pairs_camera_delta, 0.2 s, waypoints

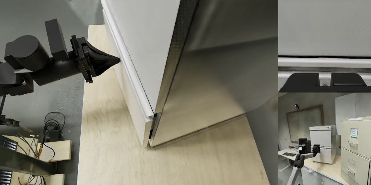R -63 -85 526, 94 -33 13, 35 83 -44, 0. Camera 713, 1 -46 -89

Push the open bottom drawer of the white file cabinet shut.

position x=+14 y=+9 z=+34 rotation rx=-1.1 ry=-4.1 rz=+1.9
